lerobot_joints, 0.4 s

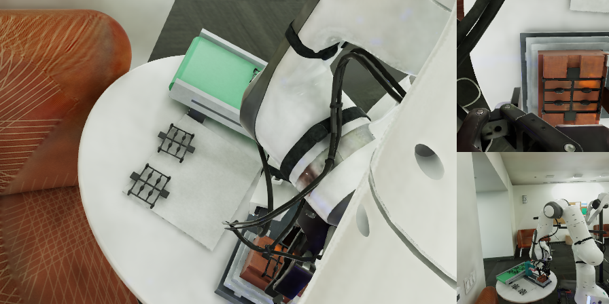R joints 7 18 -43 -153 37 163 58, 283 -277 64, -1 0 -100, 77 -64 -1, 86. Camera 0 197 702, 52 -50 -69, -30 -86 40
{"j1.pos": 6.5, "j2.pos": 17.9, "j3.pos": -42.7, "j4.pos": -153.4, "j5.pos": 37.4, "j6.pos": 162.8, "j7.pos": 58.1, "grip.pos": 97}

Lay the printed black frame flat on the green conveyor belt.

{"j1.pos": 4.4, "j2.pos": 19.2, "j3.pos": -40.7, "j4.pos": -151.6, "j5.pos": 39.2, "j6.pos": 162.8, "j7.pos": 56.6, "grip.pos": 96}
